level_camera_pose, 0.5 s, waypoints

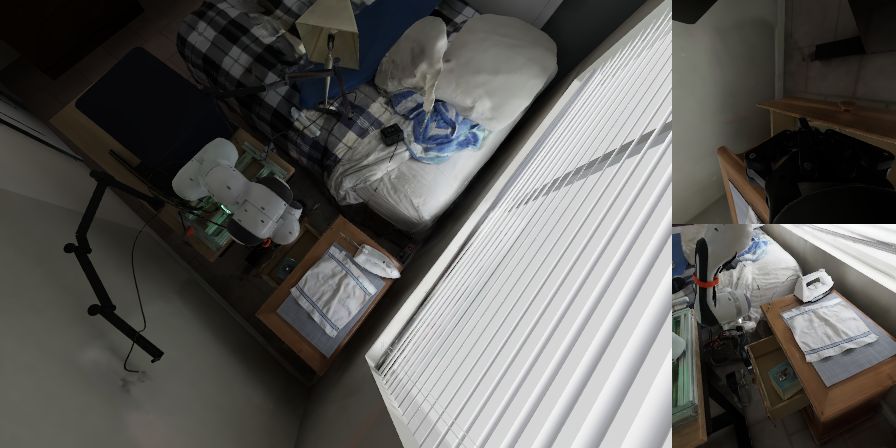R -332 1399 202, -43 77 -47, 49 63 60, 0. Camera 1624, 0 97 24, 100 0 0
R417850300457577453549563560000

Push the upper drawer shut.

R408868300465573441546568557000
